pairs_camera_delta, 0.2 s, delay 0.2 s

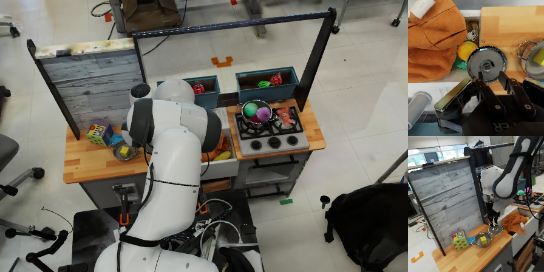R -216 12 1441, -1 49 87, -99 12 -7, 39. Camera 1271, 0 -54 -84

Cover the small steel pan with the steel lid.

position x=+3 y=+16 z=+20 grip=+1
